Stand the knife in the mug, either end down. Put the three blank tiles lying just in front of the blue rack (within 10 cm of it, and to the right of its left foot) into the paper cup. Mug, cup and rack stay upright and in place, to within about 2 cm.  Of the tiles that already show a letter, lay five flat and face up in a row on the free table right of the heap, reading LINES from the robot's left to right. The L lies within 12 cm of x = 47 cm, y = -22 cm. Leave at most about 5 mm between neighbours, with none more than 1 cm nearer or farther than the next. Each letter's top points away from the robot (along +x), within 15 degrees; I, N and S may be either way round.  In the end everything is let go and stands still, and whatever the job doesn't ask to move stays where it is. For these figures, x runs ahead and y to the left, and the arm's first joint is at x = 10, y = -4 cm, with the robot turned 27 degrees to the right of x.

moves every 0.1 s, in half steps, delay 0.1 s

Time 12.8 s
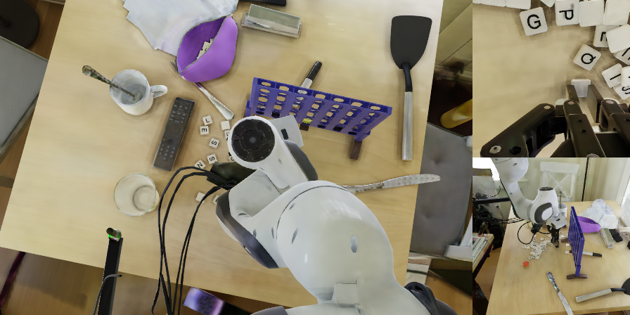C580 R511763300508599515410500543017e525611221

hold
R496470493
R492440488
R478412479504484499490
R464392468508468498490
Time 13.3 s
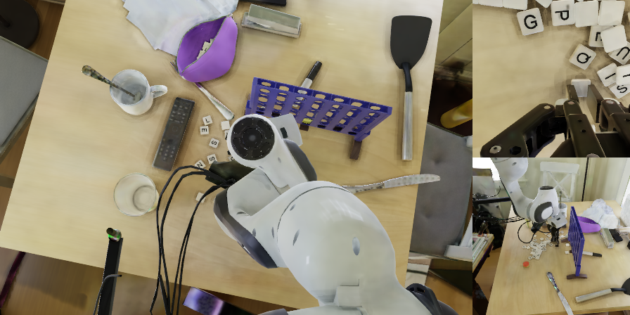C580 R509758301506599516408499539017e526607218

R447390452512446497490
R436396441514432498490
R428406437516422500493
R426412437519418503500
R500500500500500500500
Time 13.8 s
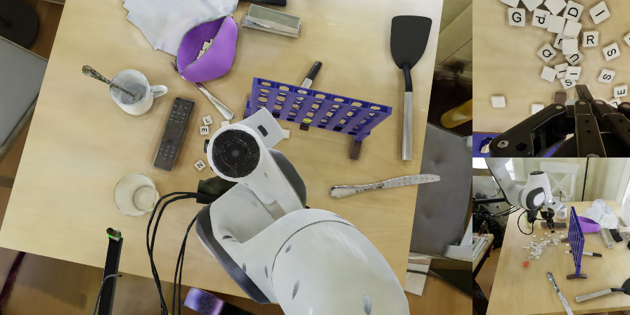C580 R496743295498597523400497502000e526600210

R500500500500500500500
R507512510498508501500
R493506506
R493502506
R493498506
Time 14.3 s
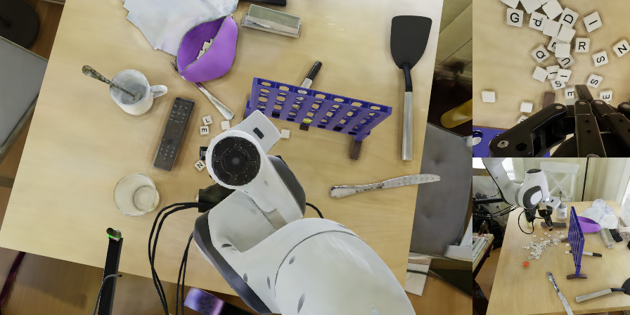C580 R496744294498598522400497502000e527599208

R493498506
R493498506
R495498504
R495498504
R499500502
hold
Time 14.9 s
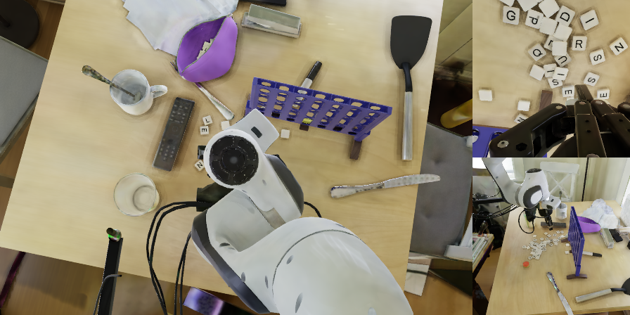C580 R495743295497597522400497502000e526599208

R504502501
R504502501
hold
hold
hold
